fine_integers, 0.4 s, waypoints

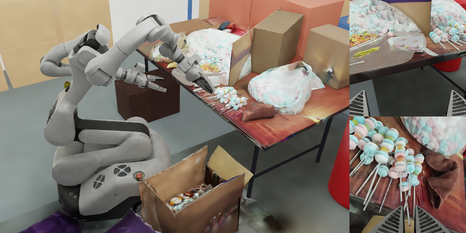R 575 -17 730, 68 -19 -71, 49 -61 62, 15. L 341 267 625, 93 2 -35, 1 -100 -2, 119. Camera 165 -1605 1674, 11 82 -56, 99 -13 0
57487,-1676,72972,23226,10123,8061,1498,34122,26717,62499,-25671,29,-17721,11932

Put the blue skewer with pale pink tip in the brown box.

60199,973,72717,21669,10585,6658,1544,34122,26717,62499,-25671,28,-17721,11911
